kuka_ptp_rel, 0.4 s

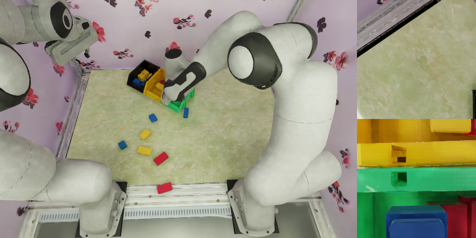R joints 16 33 16 -119 -21 150 36, 493 4 66, 3 -2 -100, 83 -55 3, 31. L joints -5 -5 14 -129 1 124 -3, 499 390 313, -1 0 -100, 83 -55 -1, 37. Camera -115 1 851, 51 -1 -86, -2 -100 0

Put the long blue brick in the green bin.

R: PTP_REL {A1 0.30, A2 1.38, A3 -0.36, A4 0.28, A5 -0.97, A6 1.01, A7 0.86}
R: GRIP(11.7)
L: GRIP(37.9)
